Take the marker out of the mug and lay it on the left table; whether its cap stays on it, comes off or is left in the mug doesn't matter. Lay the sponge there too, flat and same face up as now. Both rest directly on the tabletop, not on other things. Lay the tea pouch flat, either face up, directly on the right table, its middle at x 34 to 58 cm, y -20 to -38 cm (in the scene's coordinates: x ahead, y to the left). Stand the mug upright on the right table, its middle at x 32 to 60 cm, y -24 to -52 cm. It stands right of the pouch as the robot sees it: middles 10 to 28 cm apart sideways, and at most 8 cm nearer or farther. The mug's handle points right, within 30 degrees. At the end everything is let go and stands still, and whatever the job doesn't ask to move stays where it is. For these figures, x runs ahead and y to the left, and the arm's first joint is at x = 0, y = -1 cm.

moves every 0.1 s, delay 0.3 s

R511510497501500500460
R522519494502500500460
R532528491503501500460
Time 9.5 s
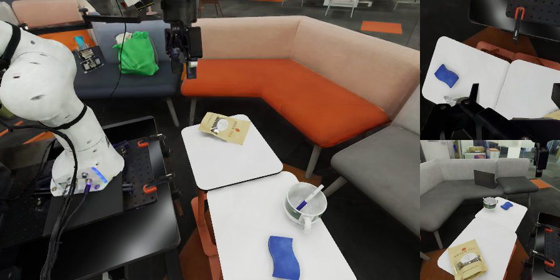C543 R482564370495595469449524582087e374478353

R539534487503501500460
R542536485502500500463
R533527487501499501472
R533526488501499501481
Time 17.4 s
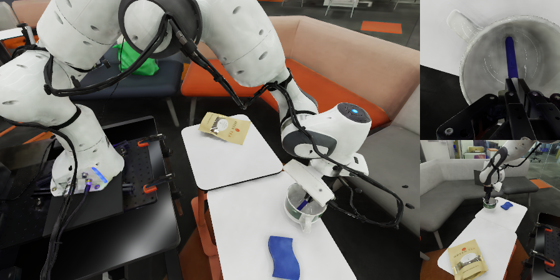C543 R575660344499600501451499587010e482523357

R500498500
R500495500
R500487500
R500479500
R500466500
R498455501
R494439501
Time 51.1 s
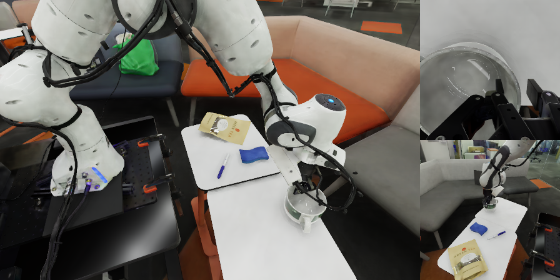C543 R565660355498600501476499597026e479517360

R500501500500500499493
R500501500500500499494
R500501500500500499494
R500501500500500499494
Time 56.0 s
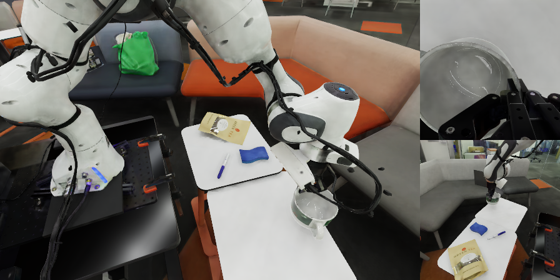C543 R565648340500600498464502593006e474509355

R499503458502478501495
R499503458503477501495
R498503467503480501495
R498504466503482501495
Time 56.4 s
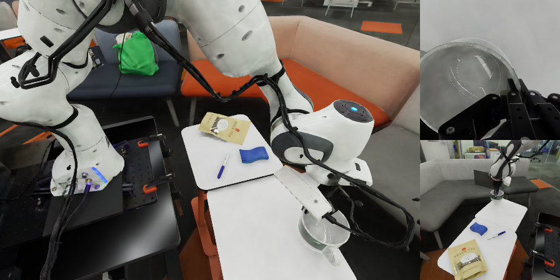C543 R565649325501600498449502586006e474511347

R498505469503485502495
R499505472503486502495
R500504482503489502495
R501509489503492501495
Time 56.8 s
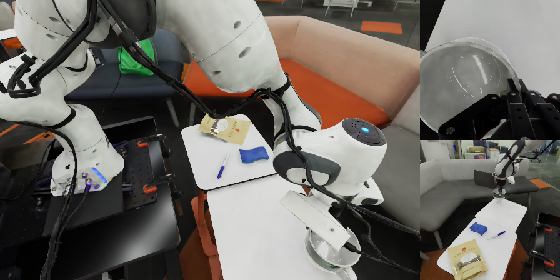C543 R564650313501600498436502577006e473513340

R501512496503494501495
R501514499503495501495
R501514499503495501495
R502511499502495500495
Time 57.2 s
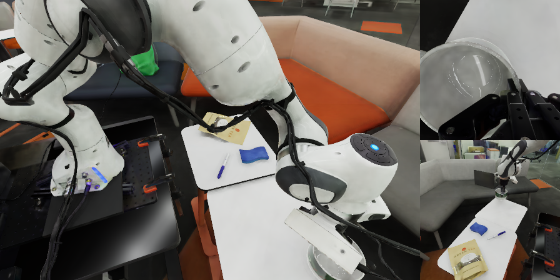C543 R563653307500600498431502573006e474516337

R502509499502496500495
R502508499502496499495
R503508500502497499495
R503509500502497499495
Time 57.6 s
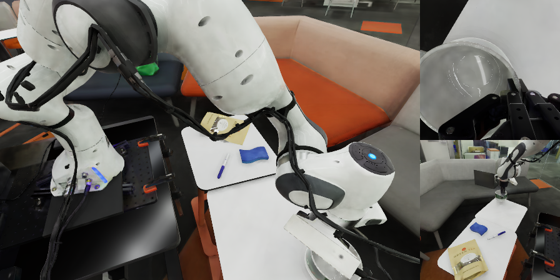C543 R563657307499600498430501572006e475519336

R503507500502497499495
R503505500502497499533
R503502499502497499533
R502502500502497499530
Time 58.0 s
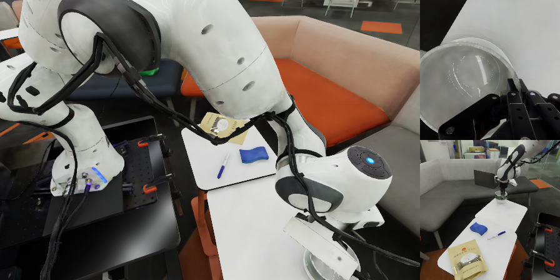C543 R562659307499600498430500572006e475520336

R500504501502497499521
R497506502503497500513
R497506502503497500500
R497506502
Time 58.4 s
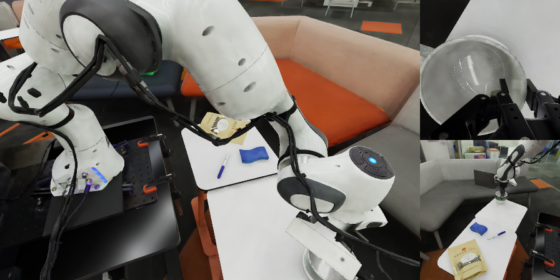C543 R564658306500600498430501571036e475521335

R498504502
R499502502
R501500503
R501499502
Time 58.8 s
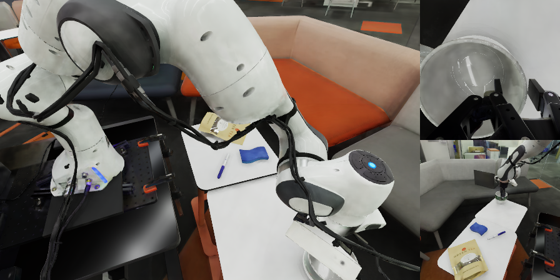C543 R563660306500600500428500569038e475521334

R501499501
hold
hold
hold
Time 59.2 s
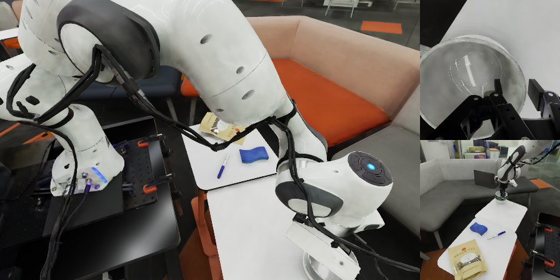C543 R563660307500600500428500569038e475521334

hold
hold
R500483500
R500466500
R496447505501501501500
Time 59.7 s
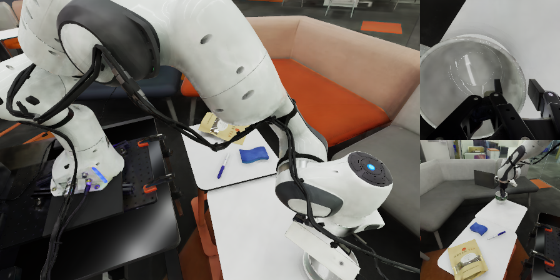C543 R563660307500600501428499569038e475521334

R489432511502503503500
R476443525506506506500
R465460537508508508500
R462479539508509508500
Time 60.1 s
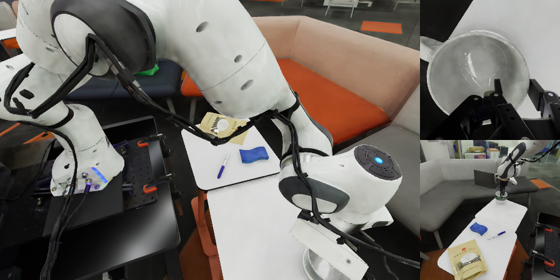C543 R566648307502600501429500570038e473515335

R459493541509510509500
R459499542510512510500
R458500544510513510500
R459499544510513510500
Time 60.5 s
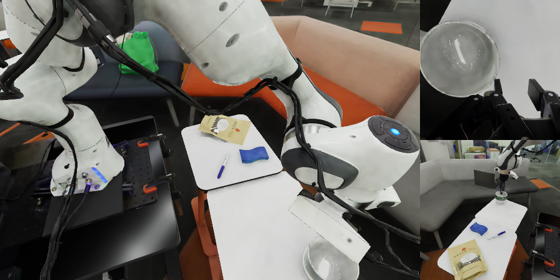C543 R560642317497599510434490574038e469508337

R459498545509513510500
R458497545509512510500
R465495533506509508500
R465494533506509508500
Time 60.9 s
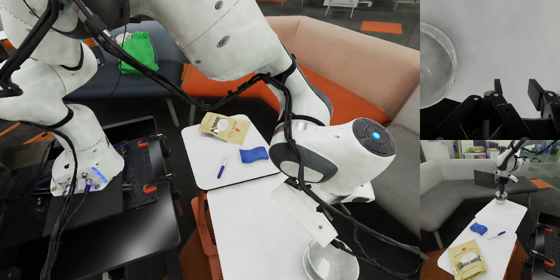C543 R552645330492597522443478579038e468506338

R464495535506510508500
R462496540508511509500
R467495532506509508500
R467495532506509508500
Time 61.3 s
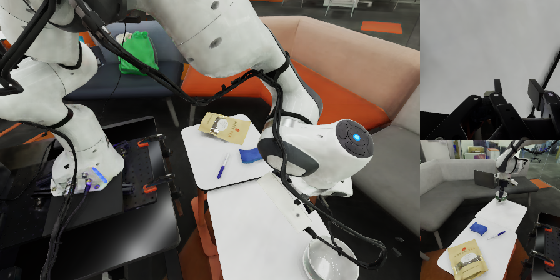C543 R545646340489595530450469581038e466504339

R466496534506510508500
R463497539507511508500
R468496530505509507500
R468496531505509507500
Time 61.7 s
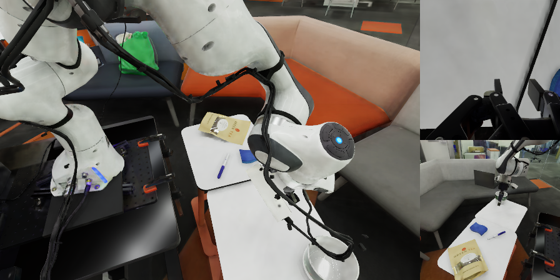C543 R540647349487592537456461581038e466503339

R468496532505510507500
R466498538506511508500
R471497529504509507500
R470498530504509507500
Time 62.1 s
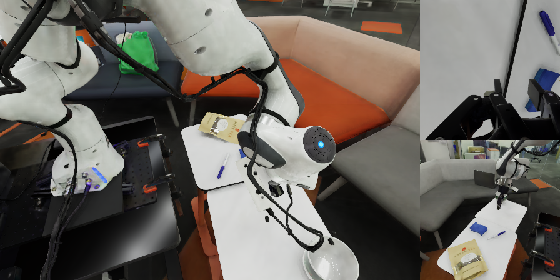C543 R532649361485587546465451580038e465502339

R469498532504510507500
R466499537506511508500
R471498528504509507500
R470498529504509507500
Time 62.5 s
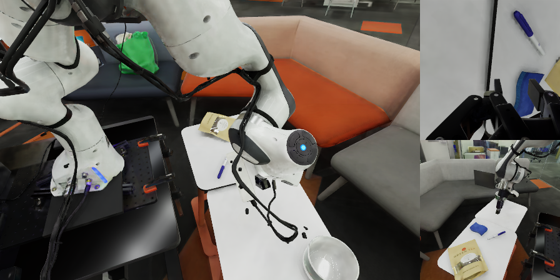C543 R527650369484583553473445579038e464502339

R470499531505509507500
R467500537506510508500
R472501528504507506500
R471503530505507506500
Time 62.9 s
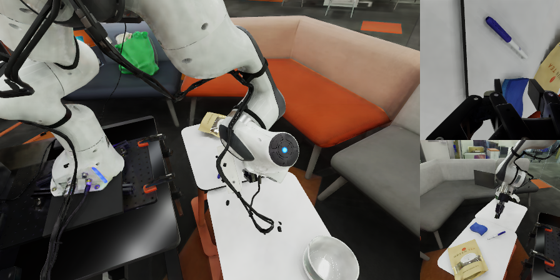C543 R521651379485579560482438577038e464501338

R471504532506508506500
R468505538507509507500
R473505529506506505500
R472506530506506506500
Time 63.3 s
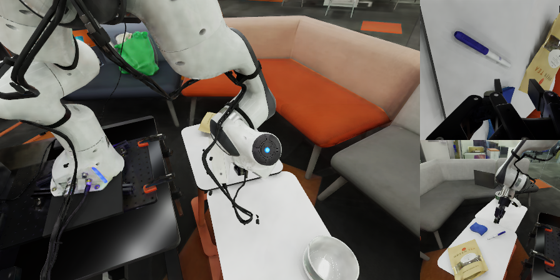C543 R514651391486573567493432573038e464502338

R472506532507507506500
R469506537508508506500
R474506529506506505500
R473506531506506505500
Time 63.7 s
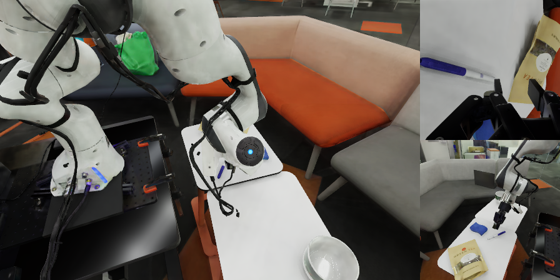C543 R507653400488568572502427569038e465504336

R473506533507507505500
R470506539508508506500
R474505530507506505500
R473505531507506505500
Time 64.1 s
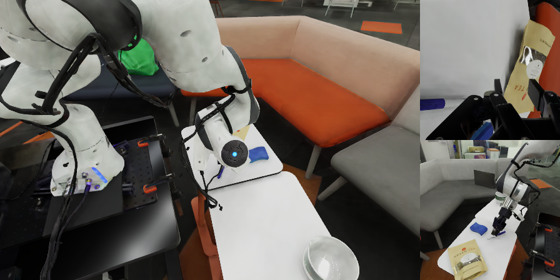C543 R501654410491562578510423563038e467508333

R475505530507506505500
R476504530507506505500
R477504528507505505500
R481503522505504504500
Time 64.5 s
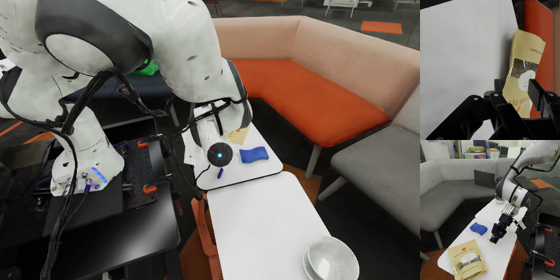C543 R496656418493557582517420558038e469513331

R484502518504504503500
R486501515504503503500
R487500514503503502500
R488500512503502502500
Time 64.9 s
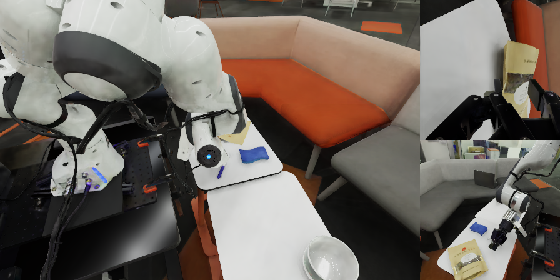C543 R491657425495553585522418552038e471519328

R489500511503502502500
R489500511503502502500
R490500510502502502500
R491500509
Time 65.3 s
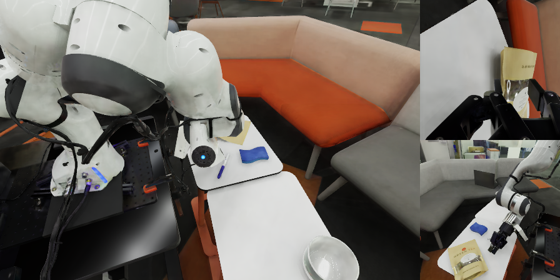C543 R489658429497550586525417549038e472523326

R493500507
R494499504
R496499503
R496499502
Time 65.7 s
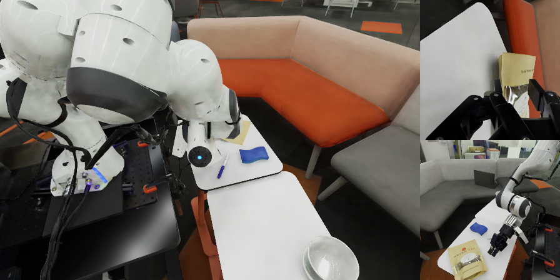C543 R487658431497549587527416548038e472525325

R497499502
R496499502
R496499501
R497499500
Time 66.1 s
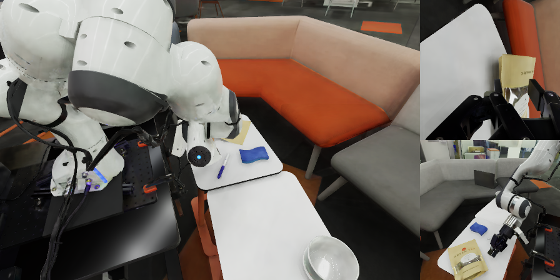C543 R487658431498549587527416548038e472526325

R497499500
R498499499
hold
hold
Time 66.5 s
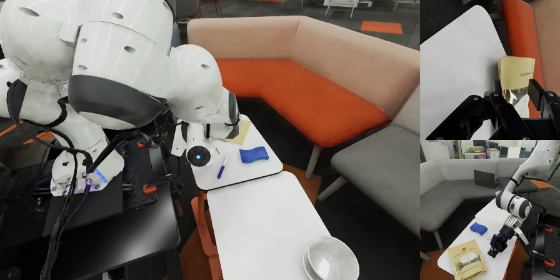C543 R487658432498549587527416547038e472527324

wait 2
R500510506504499500500
R501520513508499500500
R501527519508499500500
R502532522507499501500
R502527527505499501500
